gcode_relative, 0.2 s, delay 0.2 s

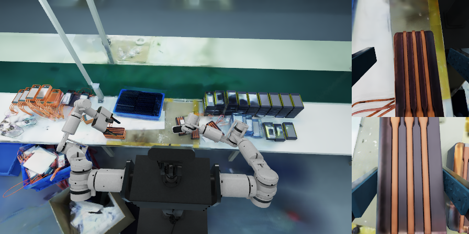R 491 -41 72, 50 10 -86, 20 -98 0, 67. L 449 433 97, -7 -53 -85, -100 7 3, 94. Camera -181 -25 1349, 51 2 -86, 4 -100 0

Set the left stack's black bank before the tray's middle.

T1 G91 G1 X0.0 Y0.0 Z0.0 A0.0 B0.0 C0.0 S26.7
T2 G91 G1 X-1.4 Y-102.0 Z18.2 A-0.4 B-0.3 C-8.6 S94.0
